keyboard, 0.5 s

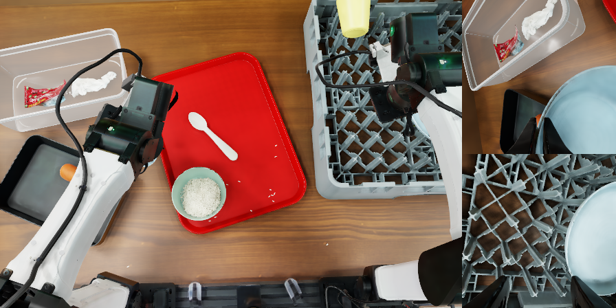R 308 681 319, 25 93 28, 92 -32 23, 45. L -238 699 285, -52 71 47, 75 65 -15, 7. Camera 891, -1 95 30, 100 1 0

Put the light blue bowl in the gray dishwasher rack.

R> a136 r22 w12 i11 q4 j17 L> d116 f4 w43 i4 e4 l30 x7
